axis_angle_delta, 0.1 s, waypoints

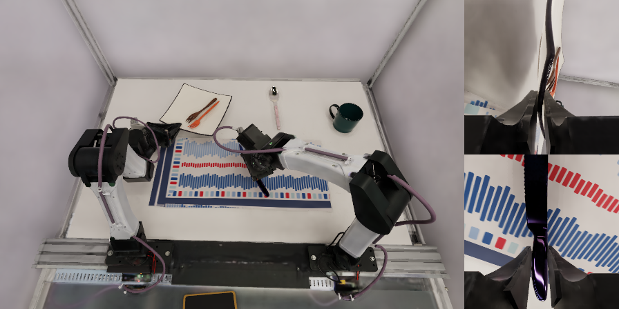R 249 -52 61, 33 16 -93, 44 -90 1, 17. L 442 240 70, 92 -31 -24, 21 -12 97, 5. Camera -124 16 842, 50 2 -87, 2 -100 -1

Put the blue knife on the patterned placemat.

right position: 0.4 -12.6 0.9; rotation: 0.10 -0.08 -0.99 12.7; gripper: 0.0
left position: 0.5 -5.6 -0.4; rotation: 0.00 0.00 -1.00 21.5; gripper: 0.0
